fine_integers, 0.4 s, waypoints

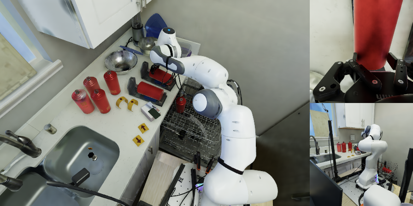R 621 -546 90, 25 -3 -97, 8 100 -1, 70. Camera 249 197 878, 25 -50 -83, -89 -45 0
62075,-54611,8977,1204,28820,-239,6989

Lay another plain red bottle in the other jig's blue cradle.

61807,-54522,8777,1103,29005,-216,8800
